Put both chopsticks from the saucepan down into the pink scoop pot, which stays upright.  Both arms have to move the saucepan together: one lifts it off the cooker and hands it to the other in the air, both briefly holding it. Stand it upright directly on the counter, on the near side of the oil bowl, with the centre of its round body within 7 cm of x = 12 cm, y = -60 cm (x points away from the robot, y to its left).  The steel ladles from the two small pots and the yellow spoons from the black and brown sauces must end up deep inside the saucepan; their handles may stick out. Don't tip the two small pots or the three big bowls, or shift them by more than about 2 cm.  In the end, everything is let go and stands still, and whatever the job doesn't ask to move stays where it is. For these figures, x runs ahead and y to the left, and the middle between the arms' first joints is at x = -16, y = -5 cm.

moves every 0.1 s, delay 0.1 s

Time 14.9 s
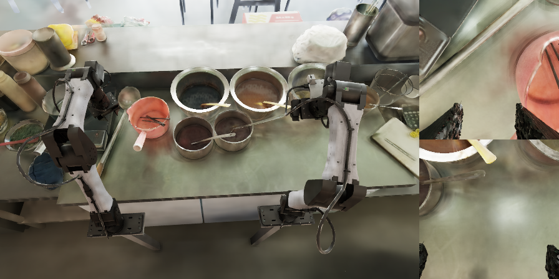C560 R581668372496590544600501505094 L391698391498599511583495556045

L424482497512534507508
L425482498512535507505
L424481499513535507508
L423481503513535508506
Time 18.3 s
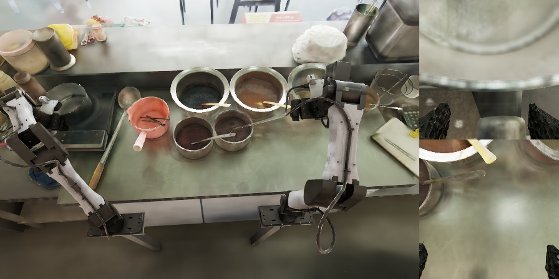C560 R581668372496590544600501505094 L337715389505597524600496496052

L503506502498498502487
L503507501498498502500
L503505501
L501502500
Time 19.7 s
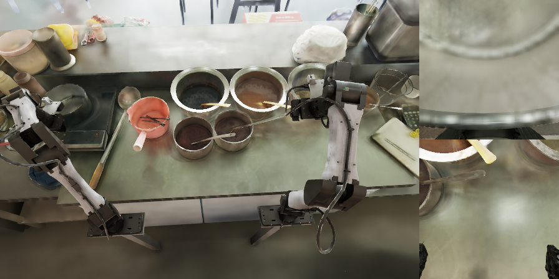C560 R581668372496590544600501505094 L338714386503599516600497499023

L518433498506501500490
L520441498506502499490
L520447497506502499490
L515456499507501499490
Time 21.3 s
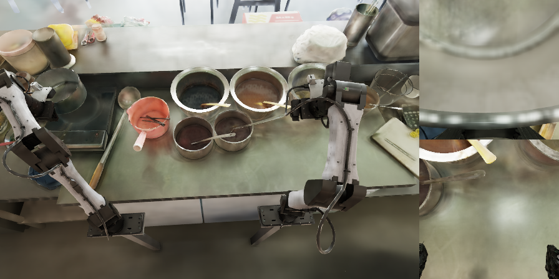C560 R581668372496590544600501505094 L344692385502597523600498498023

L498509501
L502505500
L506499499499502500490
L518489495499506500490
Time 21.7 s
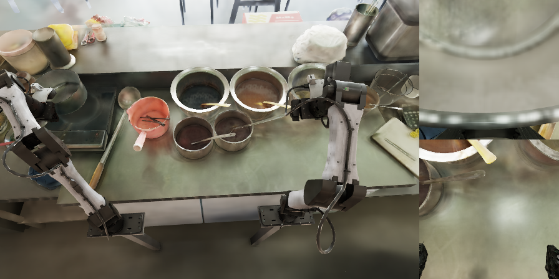C560 R581668372496590544600501505094 L345693385503597522600497498023

L531480491499510500490
R495500499 L553475483499516500490
R490500499500499500500 L571471474499521500490
R479500497499498500494 L582474468499525500490
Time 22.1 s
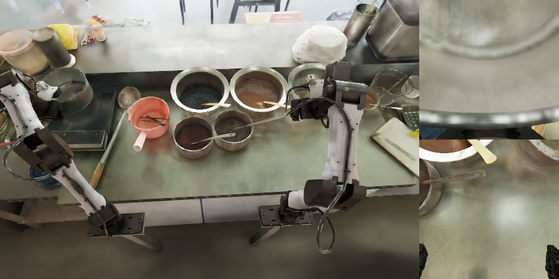C560 R580668372496590544600502506094 L357689383505598521599497488023

R471500496499497501494 L584479469500526500490
R464499493498497501492 L583489469500526500490
R462499490498498500495 L580497470499526499490
R460499488498499500492 L578502473499525500490
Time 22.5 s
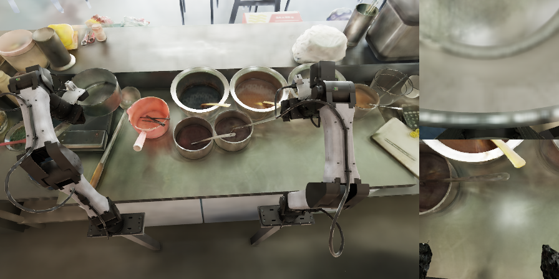C560 R567668372491590542599503515085 L385683373511598519592497461023

R461498487498500500494 L576503477500525500490
R463498486498501500492 L576504478501524500490
R464497487498501500494 L575505478501523500490
R464496489498502500492 L575506478500521500490
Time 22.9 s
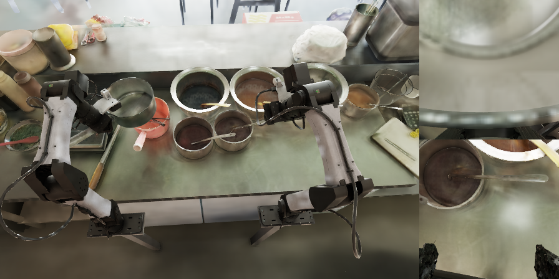C560 R552669369487591540597503523075 L413683365516598515575497434023

R464496492498502499494 L574507478500519500490
R463498494497502499492 L574509479500518501490
R464499494497501499494 L573509480501518501490
R464499494497501499492 L570509482501517502490
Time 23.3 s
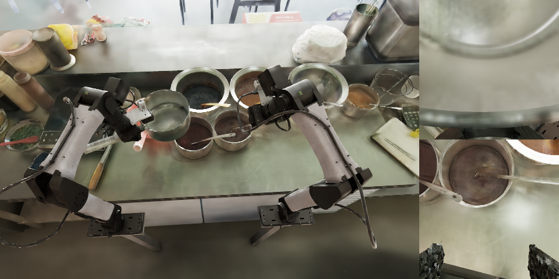C560 R537668366485591538596504529065 L440685356521597509554496416023

R464498493498501499494 L568510485502516502490
R467498494498501499493 L559511491501512503490
R470499495498501498495 L552512497501510503490
R479499496498502498500 L539507505503505502490
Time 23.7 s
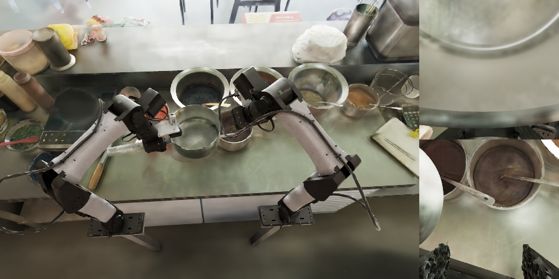C560 R523668364482592535594506533057 L460688347522597501534493406023

R486499497499502498500 L530502510505503501490
R496499497499503497500 L519498513505500501490
R502499498500503497500 L512499515505499501490
R504499499500503497500 L507500515504498501490
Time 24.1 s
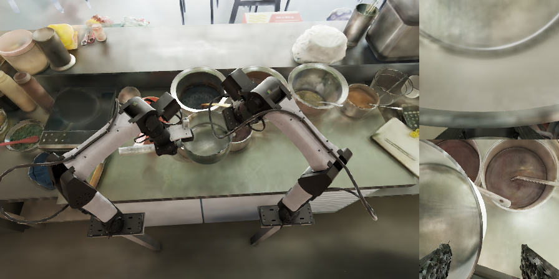C560 R518667363481592534594506534056 L467688346523597501530494405023

R505500499500503497500 L506501514504498502490
R505500499500502497500 L506502514504498502490
R504500499499502497500 L506502514504498502490
R503500499 L505501512503499501490
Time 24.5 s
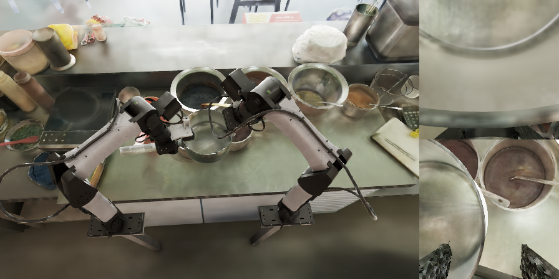C560 R519667363483592535594505532056 L467688348522598503531495405023

R502500500 L503500508
R502501499 L502499504
L501499501
hold
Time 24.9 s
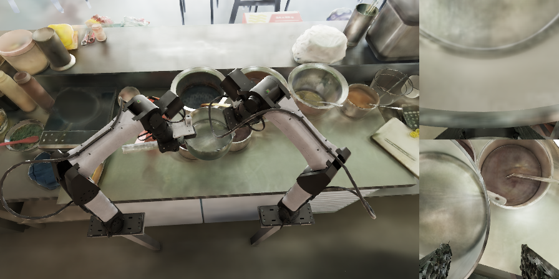C560 R520668363485593534595504531056 L468688350522598504532497405023

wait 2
R498505504
R497510507
R495522513
R492535520
R489540524
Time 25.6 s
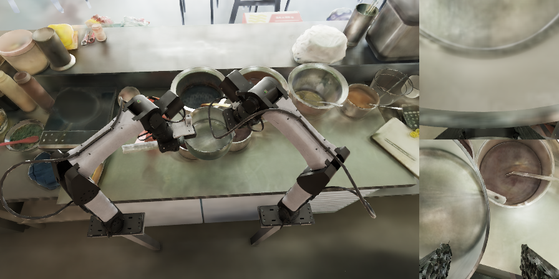C560 R519673363488594532595502531056 L468688350522598505532497405023

R488537527504499504500
R488529525505499505500
R489522521505498505500
R491509516505498505500
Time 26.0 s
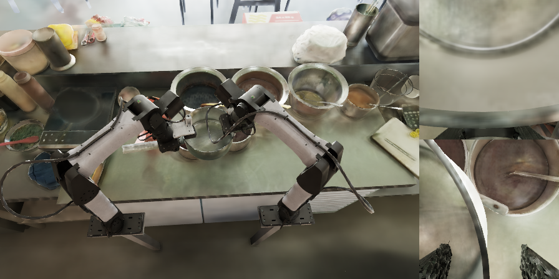C560 R518684368489594532595501530056 L468688350522598505532497405023

R493504512504498505500
R495502509502498504464
R497503506501498503464
R498504505501498502481
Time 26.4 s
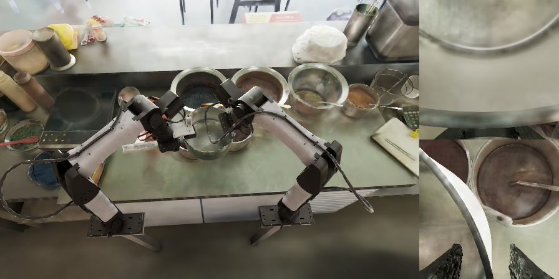C560 R517684370487593534595502530021 L468688350522598505532497405023

R497503504501498502500
R497503503500498502500
R498501502
R499501501500499502479
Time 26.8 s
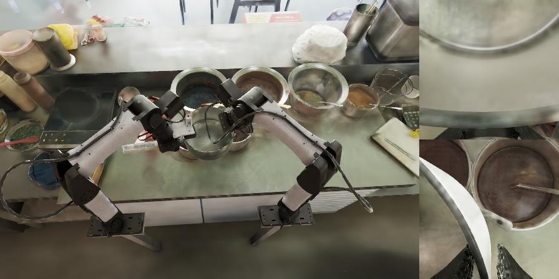C560 R516685371485593535595504531021 L468688350522598505532497405023

R499501499500499501479
R499500498500499500493
R499498496499498500494
R499498496499498500494
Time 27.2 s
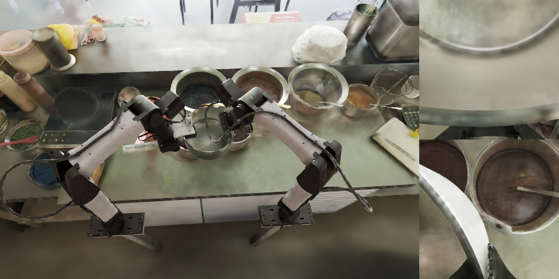C560 R516686372486592536595503530006 L468688350522598505533497406023

R499498496499498500494
R499498496
R499498497
R500498497
R500498497
R500498497
R500498497
R499498498
R499498498
R499498498
R499498499 L500499499500501500534
R499498499 L499499499500501500534
R499498499 L498500500500500501527
R495495505503502504494 L492505499499497505500
R495495506503503504494 L491506499499496505500
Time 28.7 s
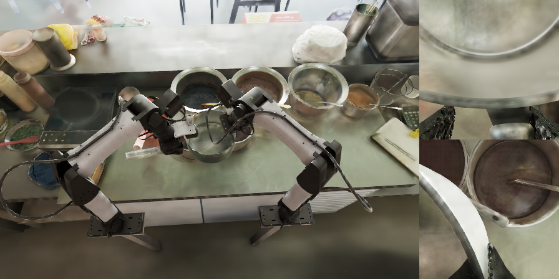C560 R518687370488594532594501533006 L470687350526596505527497404056

R495495506503503504495 L491506500499495505500
R495495505503503504494 L491506500499495505500
R495495505503503504494 L491499499500496504500
R496495505503503504495 L491492499501497502500
R496495505503502504495 L489474498504497498500
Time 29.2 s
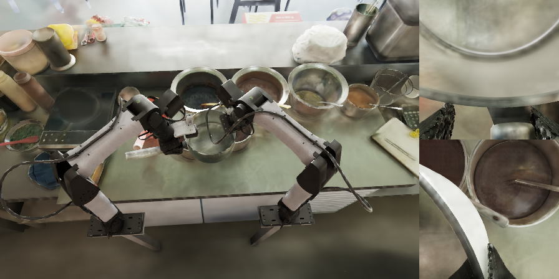C560 R518687371488594533594501533006 L470687350525597506529499404056

R497496504502502503494 L487458497506497494500
R497496503502502503494 L471447494509492491500
R498497502502502502495 L455446492509486490500
R505497502 L436464489506479493500
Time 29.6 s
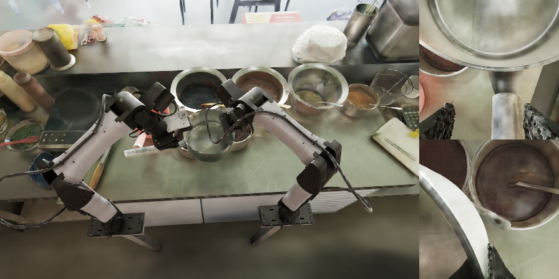C560 R517686371486593533595502532006 L464671351534592521535508407056

R512496502 L428481488503474494500
R528496501 L431500488499474497500
R542496499500502501495 L438511489495476498500
R560497498500502499495 L458514493494482499500
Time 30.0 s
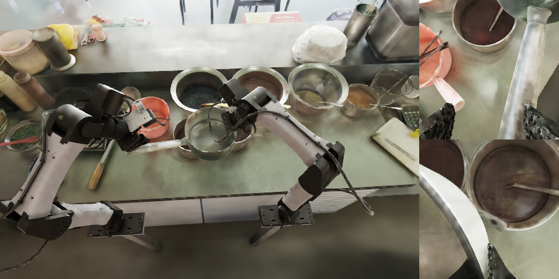C560 R523685372485593535596504529006 L440662347533586540560513421056

R569498497 L472514495493487499500
R576501493498499499494 L487515494492494500500
R579502491497497499494 L495514495492498500500
R578506489496495499494 L501513495493500500500
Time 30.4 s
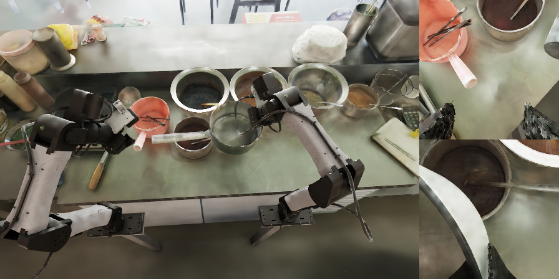C560 R548682376488591540598504520007 L433662346529586543569513429056

R576511487494493499494 L502513495493500499500
R573515484492492499494 L502513495493500499500
R569517482491490500494 L502512495494500499500
R566519482490490502494 L502509496495500499500
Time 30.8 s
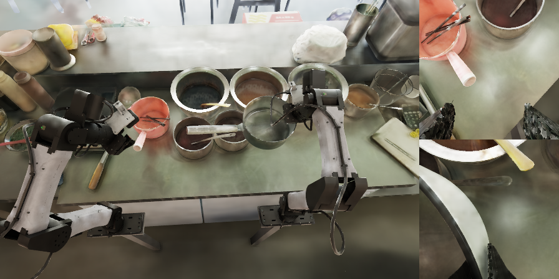C560 R579681377494590544599500513007 L433664346528587541569512428056

R564521484489489504494 L501505498496500499500
R563521488489489506494 L501503499
R562520490491490507494 L501502500
R560520488492491508494 L501502500
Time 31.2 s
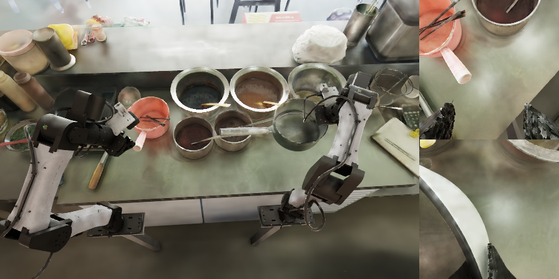C560 R608683378498591541599496512006 L433665345529587539569509428056

R557522487492491509494
R556527488492492510494
R553532488491492512494
R541547490491493513494
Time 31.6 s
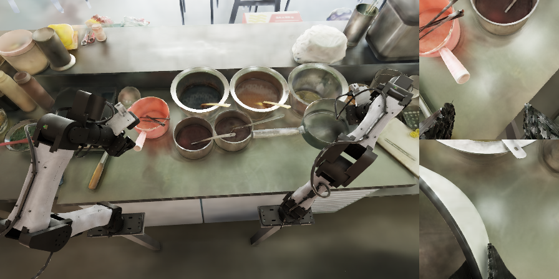C560 R636686379502591542599491513006 L433665345529588538569508428056

R530558491491494514494
R513569494491494515494
R507571500493495514494
R501574502494496513494
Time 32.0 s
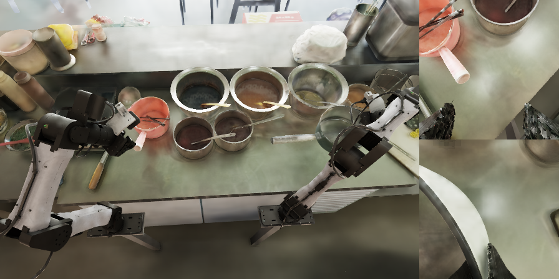C560 R650700381500592539599493515006 L433665345529588538569508428056

R496579500494497513494
R490578496493497514494
R487574494493498514494
R483561491494498513494
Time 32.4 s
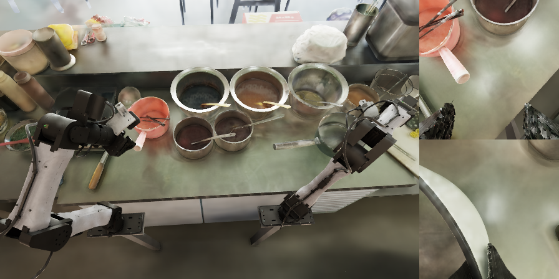C560 R655718385500592540598493516006 L433665345529588538569508428056

R480551488494498513494
R476539486493498514494
R475532485493498515494
R473530484492498515494
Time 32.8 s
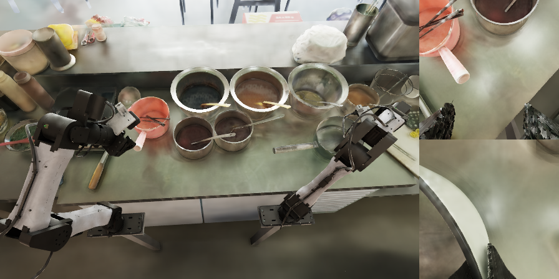C560 R657723387502591542598490516006 L433665345529588538569508428056

R471530482492498516494
R471530481491498516494
R470530481491498517494
R472527481491499516494
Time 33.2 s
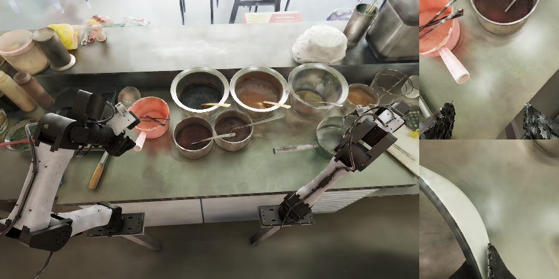C560 R657725387500591542598492518006 L433665345529588538569508428056

R474520482492499514494
R478515483492499511494
R483511486493500508494
R487507489494500506494
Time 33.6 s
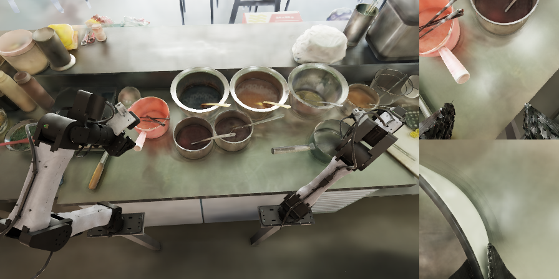C560 R652729385492592538598501518006 L433665345529588538569508428056

R491503491495500504494
R494501494496500503495
R497498496
R499497498
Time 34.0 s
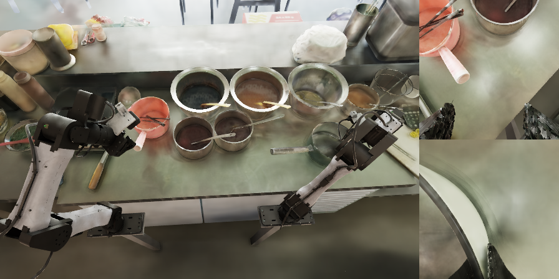C560 R650731382488593535598506519006 L433665345529588538569508428056

R501496499
R503496501
R503496502
R503496503
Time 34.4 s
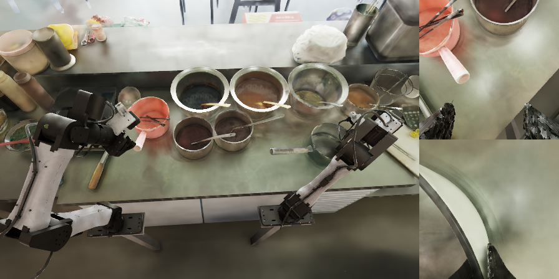C560 R649731381487594533598507519006 L433665345529588538569508428056

R503495503
R503496503
R501497502
hold
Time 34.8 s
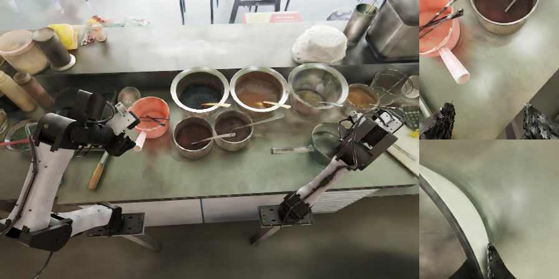C560 R650730382489593534598505519006 L433665345529588538569508428056

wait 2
R499502500
R500504500
R500506500
R499508500
R499510500
R499512500
R500514500
R499516500
R500517500
R500518500
R500515501
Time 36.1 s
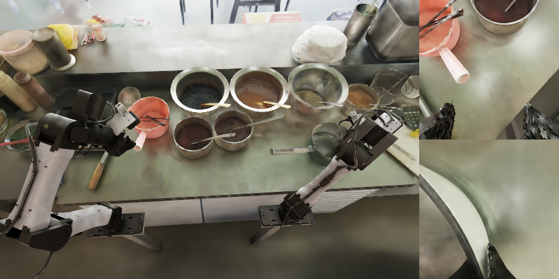C560 R650732382488593534598506519006 L433665345529588538569508428056

R500514500
R500514500
R499514500
R500514500
R500514500
R500500500
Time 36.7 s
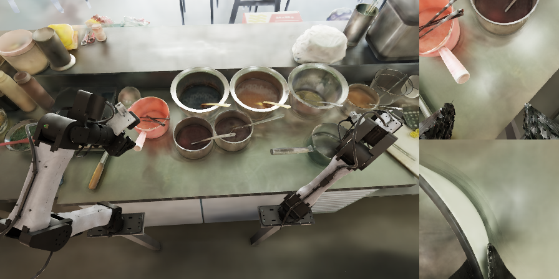C560 R650732382488593534598505519006 L433665345529588538569508428056

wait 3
R500501500500500500540
R500500500500500500540
R501501500500499499528
R503501499
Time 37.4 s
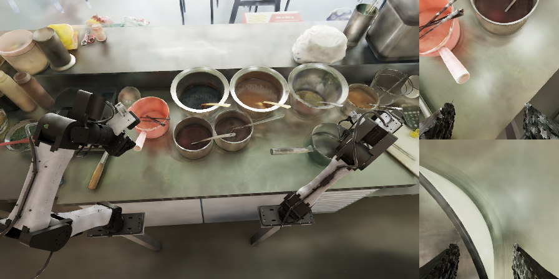C560 R649732382487593535598507517045 L433665345529588538569508428056

R503501499
R503501499
R503501499
R504494498
R504487497
R505468493
R506449490
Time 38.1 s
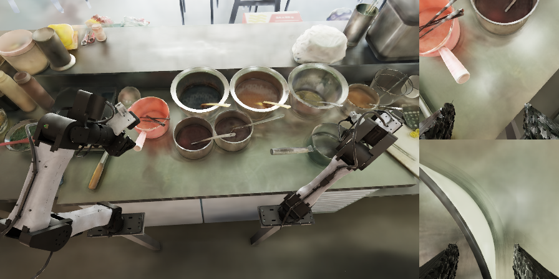C560 R649731382485593534598509518045 L433665345529588538569508428056

R504426490500499496500
R498413488500498496500
R471421495499493495500
R448435502497489495500
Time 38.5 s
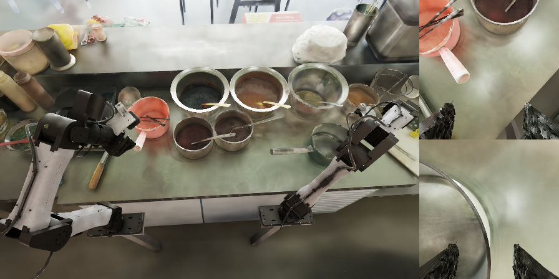C560 R651711382488593536598505519045 L433665345529588538569508428056

R429455508495486495500
R420467517495484495500
R423476517494485495500
R430477516495488494500
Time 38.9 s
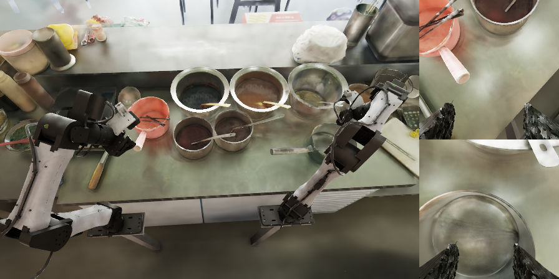C560 R626699388486594531592501539045 L433665345529588538569508428056

R434476515496489493500
R434475514496490493500
R434473515497490492500
R436471516497490492500
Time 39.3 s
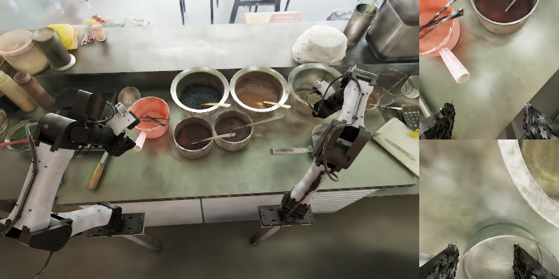C560 R602695394484596524583500555045 L433665345529588538569508428056

R443468517499492491500
R451471516500493492500
R467483510498497494500
R479493507496499495500
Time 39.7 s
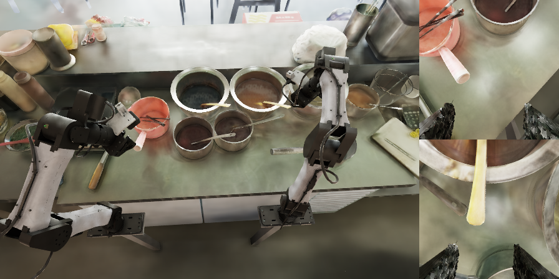C560 R581685400487596525574493567045 L433665345529588538569508428056

R493499502496502496500
R501499501497503496500
R505497500499504497500
R506497501500503497500
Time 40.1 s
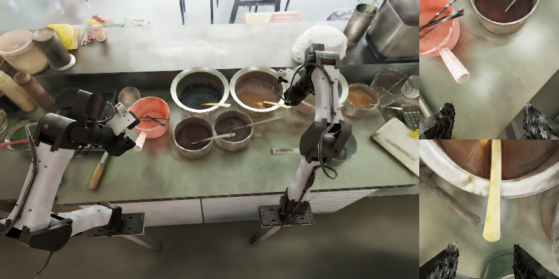C560 R578686400488597521574495567045 L433665345529588538569508428056

R505497502500503497500
R505497502500502497500
R504497503500502497500
R503499502
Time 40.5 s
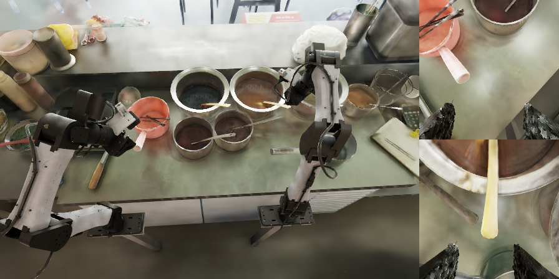C560 R579685401490597521575493566045 L433665345529588538569508428056

hold
hold
hold
hold
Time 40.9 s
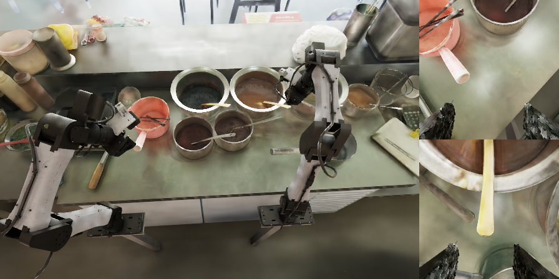C560 R580685401491597521575493565045 L433665345529588538569508428056

hold
R499506501500501502500
R499511502500502503500
R499525504499505506500
R498536506498508508500
R497539511501508509500
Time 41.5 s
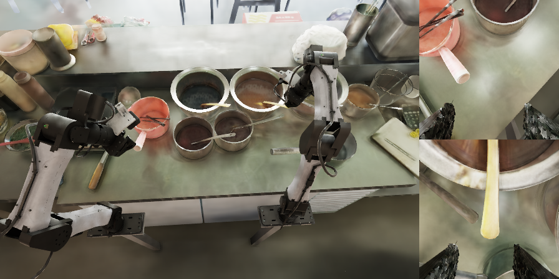C560 R579692399490598515577498563045 L433665345529588538569508428056

R496537516504507508500
R496529517506504506500
R497521516507503504500
R498510514507502503500
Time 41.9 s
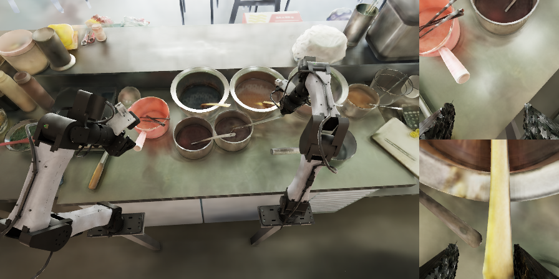C560 R578703401487598514581503559045 L433665345529588538569508428056

R498505511506501503500
R498501508505501503485
R498501506504500503485
R498501504503500503491
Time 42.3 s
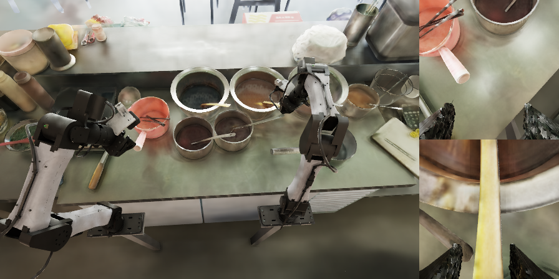C560 R579703403487598516581501558031 L433665345529588538569508428056

R498501504503500503500
R497501503502500503500
R498500501
R499499501502500501469
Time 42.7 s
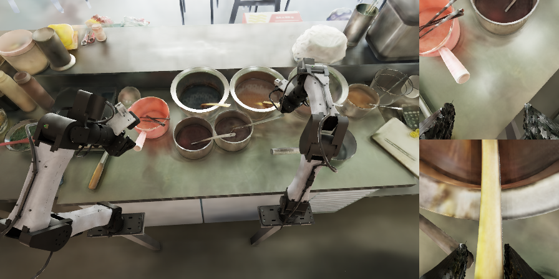C560 R577704403485597517581502559031 L433665345529588538569508428056

R501499500501500501469
R501497499501500500484
R502496499501500500485
R502496499501500499485
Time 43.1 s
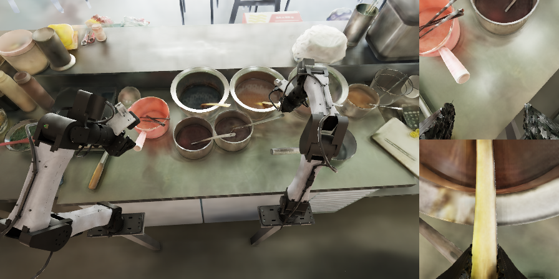C560 R577705404484597518581503558016 L433665345529588538569508428056

R503489496
R505482493503500500490
R510465487505500501490
R512449481508499501490
R515434472511498502490
R515424467513497503490
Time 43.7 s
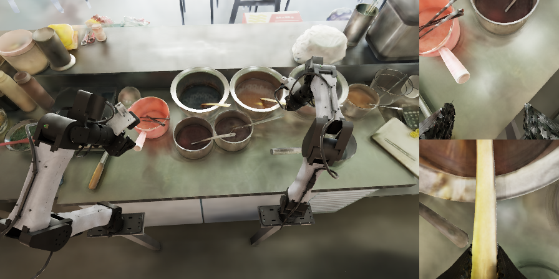C560 R583695400484595525583500556016 L433665345529588538569508428056

R514426465512496503490
R511433466511495503490
R504452472507494503490
R499468477503494504490
